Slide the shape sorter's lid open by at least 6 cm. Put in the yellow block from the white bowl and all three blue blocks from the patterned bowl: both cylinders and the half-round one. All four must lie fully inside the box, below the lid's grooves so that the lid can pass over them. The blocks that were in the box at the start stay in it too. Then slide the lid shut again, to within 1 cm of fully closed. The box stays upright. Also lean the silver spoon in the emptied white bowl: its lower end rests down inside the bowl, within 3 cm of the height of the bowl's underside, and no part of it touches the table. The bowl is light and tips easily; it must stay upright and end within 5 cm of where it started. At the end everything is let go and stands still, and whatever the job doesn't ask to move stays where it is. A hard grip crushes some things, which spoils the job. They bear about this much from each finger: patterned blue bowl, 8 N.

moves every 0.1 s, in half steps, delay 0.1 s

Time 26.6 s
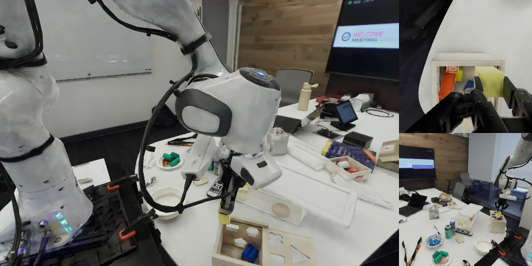C526 R515598344490598516526487596029e439450346

R541518467
R534524474500502500490
R529530479
R527534481
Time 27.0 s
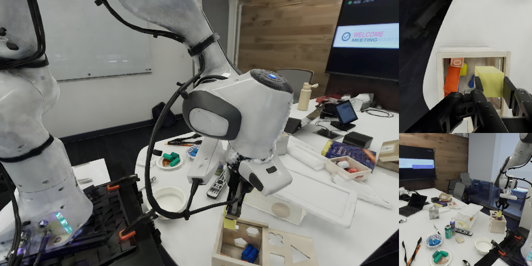C526 R518598341490598516528487595029e442451346

R525536482502502500490
R526534484
R526530484
R524524486
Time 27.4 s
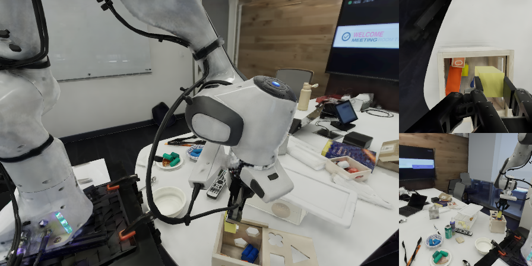C526 R519601340489598517530487594029e444453347

R524520488
R523518490
R523518490
R521518491
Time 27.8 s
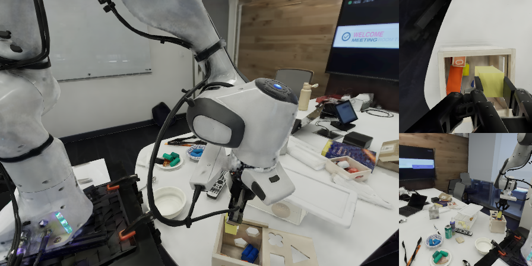C526 R519601339489598517531487594029e445453347

R519518491
R513514492
R510510496
R506504499
